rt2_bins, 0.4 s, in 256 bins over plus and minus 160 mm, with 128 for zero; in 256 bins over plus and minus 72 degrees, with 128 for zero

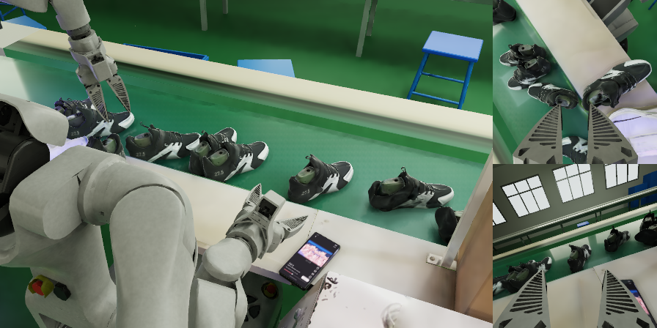R 362 -269 130, 93 -3 -37, -14 -95 -28, 119. L 494 277 168, 10 -14 -99, -81 56 -16, 56. Camera -315 -463 833, 71 30 -64, 38 -92 0

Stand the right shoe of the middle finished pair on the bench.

0 128 128 128 128 128 128 3 155 119 116 120 136 190 131
